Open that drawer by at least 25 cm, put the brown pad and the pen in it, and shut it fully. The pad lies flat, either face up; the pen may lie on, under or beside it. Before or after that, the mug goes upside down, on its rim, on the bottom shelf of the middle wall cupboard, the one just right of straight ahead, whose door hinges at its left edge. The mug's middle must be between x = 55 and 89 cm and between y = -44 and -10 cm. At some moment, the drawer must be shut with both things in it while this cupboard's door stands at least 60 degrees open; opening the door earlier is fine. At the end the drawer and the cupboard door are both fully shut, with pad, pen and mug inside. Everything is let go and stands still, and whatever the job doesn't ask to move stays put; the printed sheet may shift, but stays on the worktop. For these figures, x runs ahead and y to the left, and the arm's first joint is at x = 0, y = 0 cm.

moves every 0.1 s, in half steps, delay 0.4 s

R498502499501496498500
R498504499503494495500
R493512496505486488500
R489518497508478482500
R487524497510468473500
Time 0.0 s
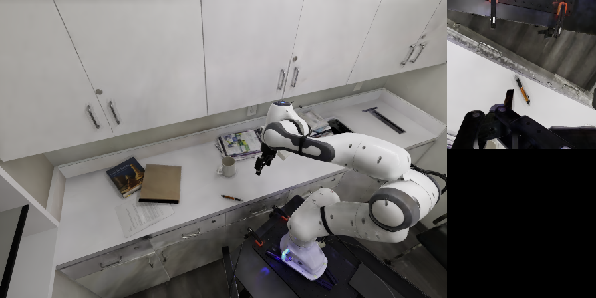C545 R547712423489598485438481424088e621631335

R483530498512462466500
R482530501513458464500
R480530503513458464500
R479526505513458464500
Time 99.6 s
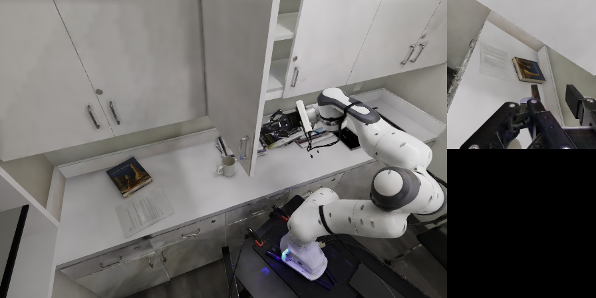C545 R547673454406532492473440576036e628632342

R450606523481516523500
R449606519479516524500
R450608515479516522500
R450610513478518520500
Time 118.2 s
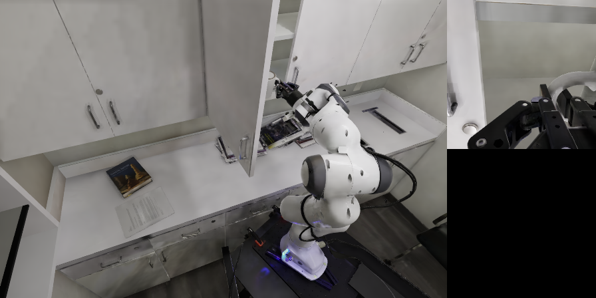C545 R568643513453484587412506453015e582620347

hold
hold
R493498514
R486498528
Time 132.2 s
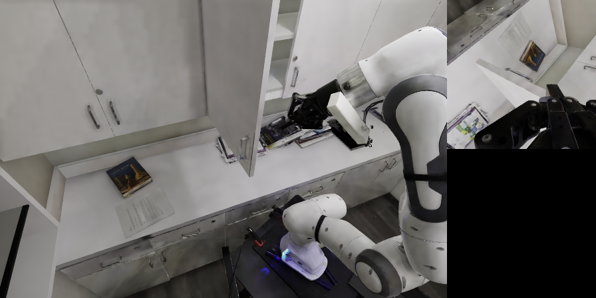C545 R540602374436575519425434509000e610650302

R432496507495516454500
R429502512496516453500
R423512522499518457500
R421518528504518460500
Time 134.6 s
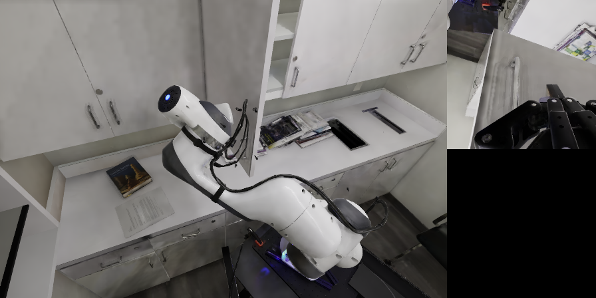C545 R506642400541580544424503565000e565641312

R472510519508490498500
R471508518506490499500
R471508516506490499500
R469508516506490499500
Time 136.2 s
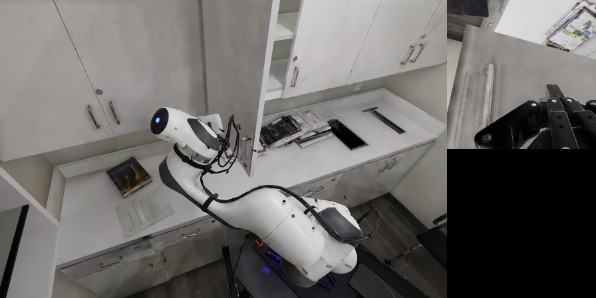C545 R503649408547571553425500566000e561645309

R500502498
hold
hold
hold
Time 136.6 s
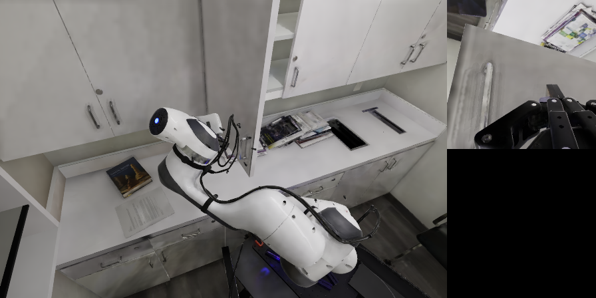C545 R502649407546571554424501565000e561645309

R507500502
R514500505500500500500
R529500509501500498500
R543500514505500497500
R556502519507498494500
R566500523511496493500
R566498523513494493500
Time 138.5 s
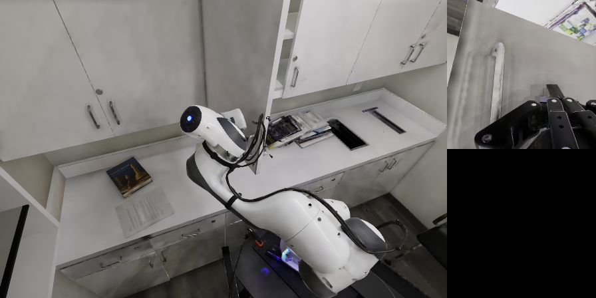C545 R518649415541570558418501557000e574647303

R602504567509478496500
R584504555509482496500
R581504558511482493500
R577504561511482493500
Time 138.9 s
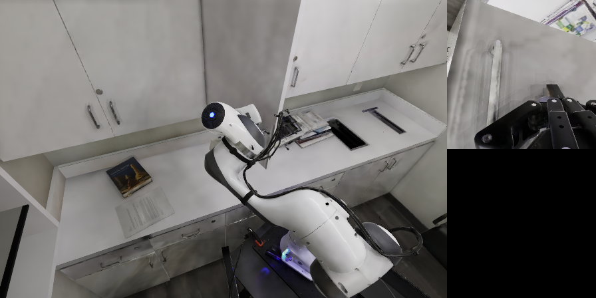C545 R526648420536570561414501550000e580648301

R567504551511484493500
R568504557509484494500
R570504565509484494500
R560504557509486494500
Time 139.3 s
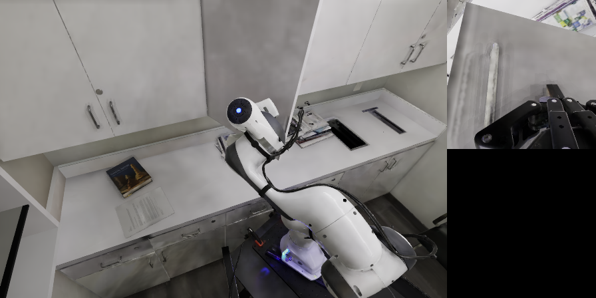C545 R537648429530570565409500542000e588649299

R560504565509484496500
R557504570509482496500
R546506561509484494500
R546506569507484494500
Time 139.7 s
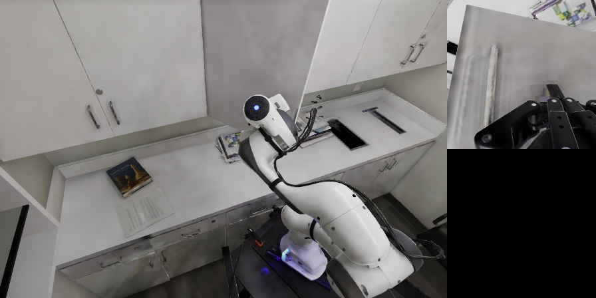C545 R547648438525568569406500535000e592649299

R542508578507482494500
R534508570507484494500
R534508578507484494500
R532510585505482495500
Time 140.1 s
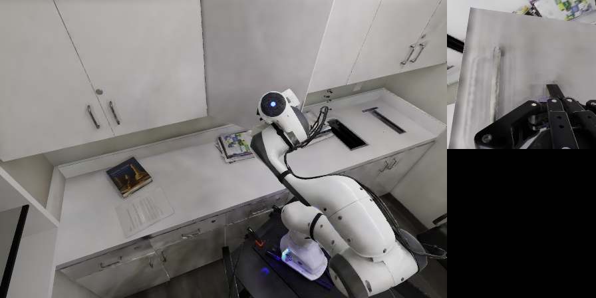C545 R554647447521565573404499529000e594648300

R525508574505484495500
R525508582505486495500
R523508589505486495500
R518508578505488495500
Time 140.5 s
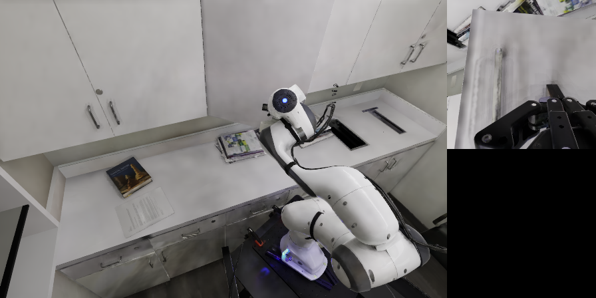C545 R559647456517564575403499523000e595645303

R518506586505490495500
R515502593505490495500
R510500582505492495500
R508500591505492495500
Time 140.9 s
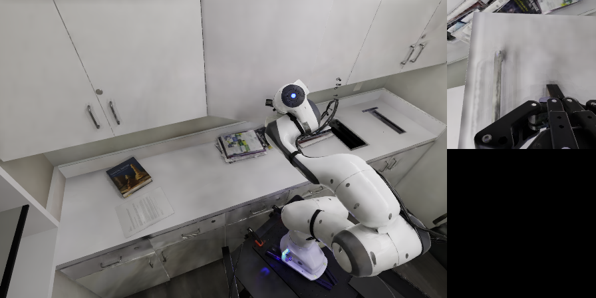C545 R563648468512562578401499516000e596639309

R506498597505492495500
R503498586505492495500
R501498593505492495500
R496498598505492495500
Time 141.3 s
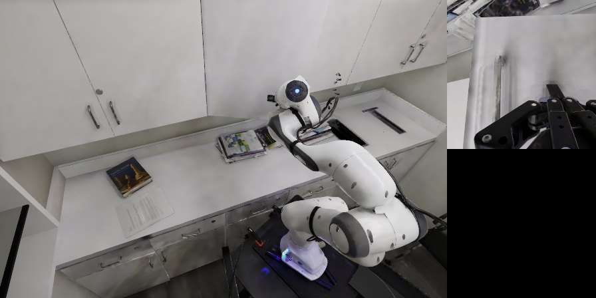C545 R566649479509561579401499512000e595633317

R495498586505492495500
R491498593505492495500
R489496594507490494500
R487496580505492495500
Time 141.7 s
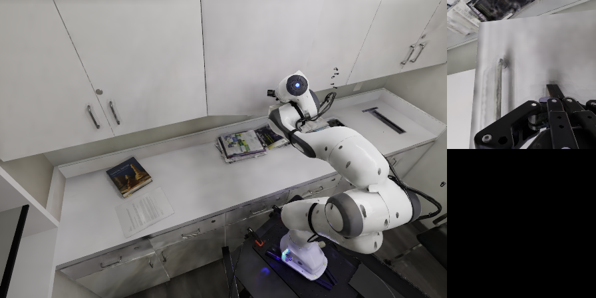C545 R567649490507560580400498510000e593627327

R486496576505492495500
R484496568505492495500
R484496558505492495500
R484496551505494495500
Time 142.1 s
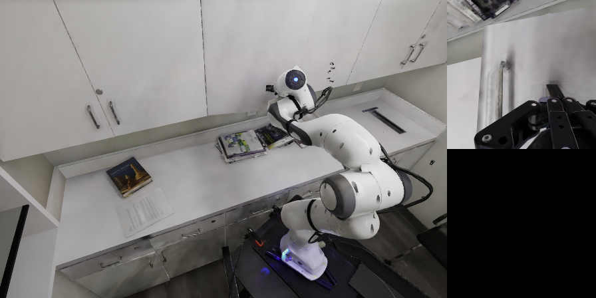C545 R566649500505559580400498507000e592623336

R484496543505494495500
R485496537505494495500
R486496528505494495500
R487496524505494495500
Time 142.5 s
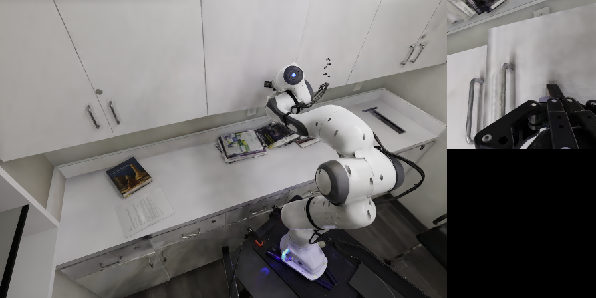C545 R565649510503559581400499505000e591621345

R487496524505496495500
R487496524505496497500
R488496519505496497500
R488496519505496497500
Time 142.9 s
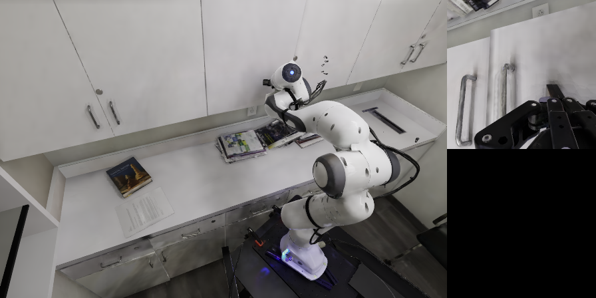C545 R564649515503559581400499504000e590620350

R488496517505496497500
R489496513505496495500
R488496509505496495500
R488496509505496495500
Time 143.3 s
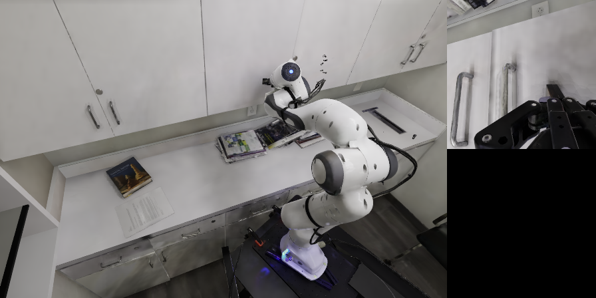C545 R563649518502558581400499504000e590619353

R488496509505496497500
R488496509505496497500
R488496509505496497500
R488496509503496497500
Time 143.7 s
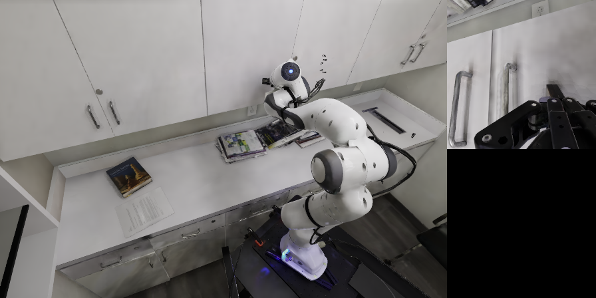C545 R563649518503558581400499504000e590619353

R488496509
R488496509
R488496509
R488498509
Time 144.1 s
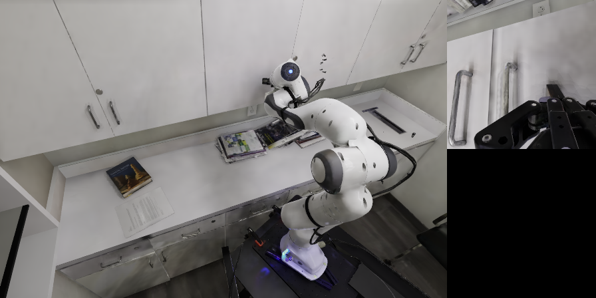C545 R564649518503558581400500503000e590619353

R488498509
R488498509
R489496505
R491494498
R498490482504496499514
R504486466504496499510
R511476439504496499525
R516472416502496500515
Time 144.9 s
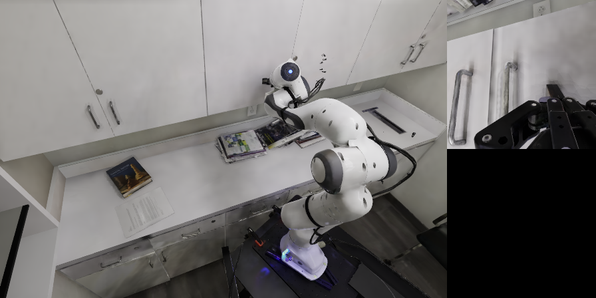C545 R564649518503558581400501503000e590619353

R516482416500498500515
R523484401499498502527
R522490400497498503523
R523492401494496501520
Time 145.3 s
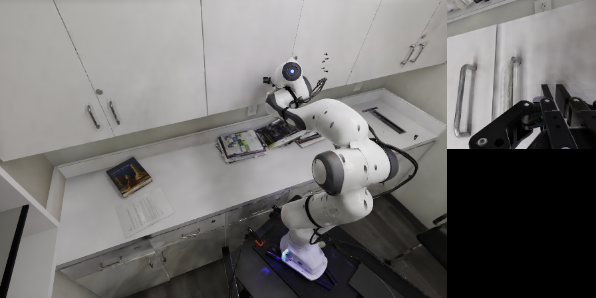C545 R565647517503557582400501503013e590619352

R516500416494496501510
R511502423494496501517
R508508432495496503515
R505510439493498504515
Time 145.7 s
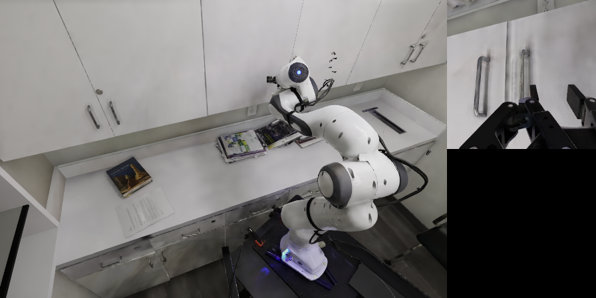C545 R568640508504554584400502503044e592621342

R504510443493498504507
R504510450492496502500
R503512454494496501500
R501514456495496503506
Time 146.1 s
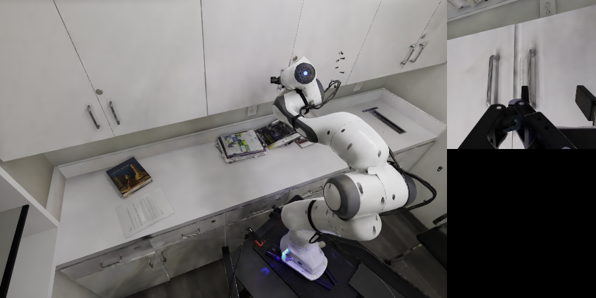C545 R571637501504554584400502503062e594624335

R501514456495496503506
R501514456495496503505
R500514459495496503500
R499518463493496504500
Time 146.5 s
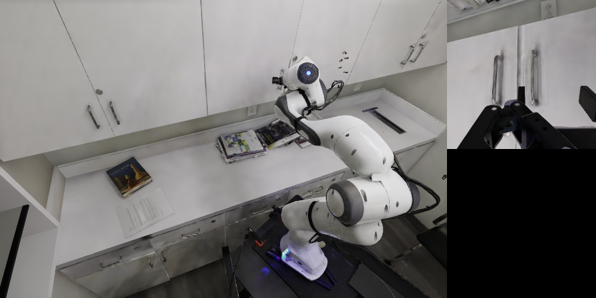C545 R572635497504554584400502503065e595625331

R496520468492496502500
R495520472492496502500
R496520474494496501500
R496520474495496503500
